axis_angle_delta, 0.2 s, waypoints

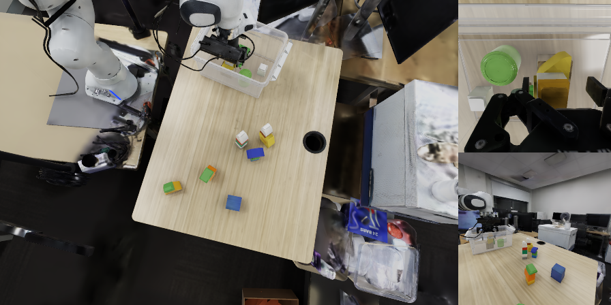R 461 89 80, 0 -1 -100, -95 30 0, 79. Camera 531 -458 876, -3 22 -98, 99 12 0

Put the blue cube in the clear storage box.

position: 0.1 0.0 0.9; rotation: 0.03 -0.01 -1.00 0.1; gripper: 7.9
